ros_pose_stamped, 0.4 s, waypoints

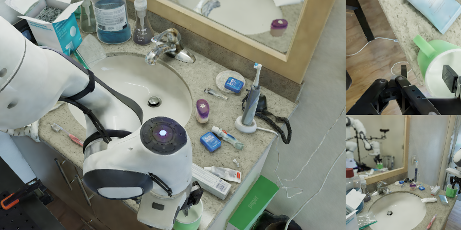R 368 -258 71, 5 -1 -100, 94 -35 5, 55. Camera 132 -474 874, 44 41 -80, 68 -74 0
pose: {position: {x: 0.3676, y: -0.2577, z: 0.0711}, orientation: {x: 0.820, y: 0.571, z: 0.016, w: 0.019}}
gripper: {position: 0.0553}

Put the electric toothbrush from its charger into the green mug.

pose: {position: {x: 0.3909, y: -0.2558, z: 0.1359}, orientation: {x: 0.832, y: 0.552, z: 0.061, w: -0.009}}
gripper: {position: 0.0563}
